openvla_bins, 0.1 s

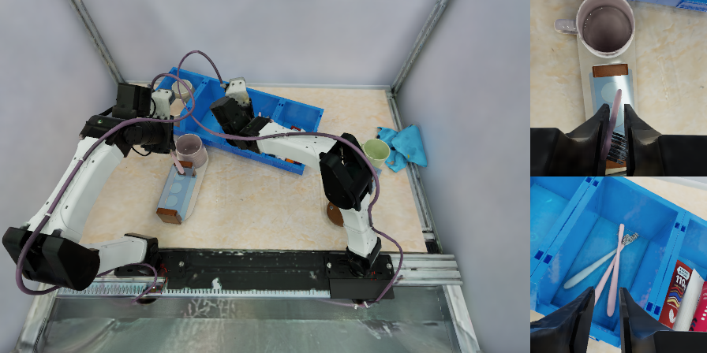R -60 -187 900, 4 -59 80, 98 -12 -14, 24. L -266 -87 794, 16 -14 98, 98 18 -13, 13. Camera 874, 2 -49 -87

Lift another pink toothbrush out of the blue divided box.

121 122 138 128 134 134 57 128 128 128 128 128 128 0
